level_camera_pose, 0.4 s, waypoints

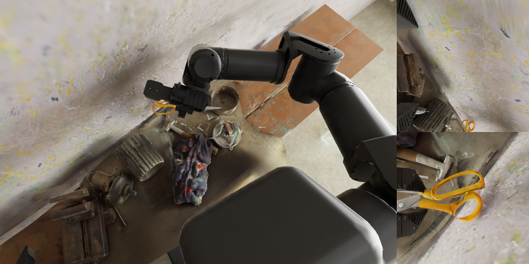R -57 749 331, -14 96 25, 25 -21 95, 27. L -422 533 -93, -6 59 80, 100 -2 9, 108. Camera 839, 0 95 30, 100 0 0
R486687333486596525525479595027 L394633227494559580600498509108

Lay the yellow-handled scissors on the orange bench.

R496671328463592513484480597000
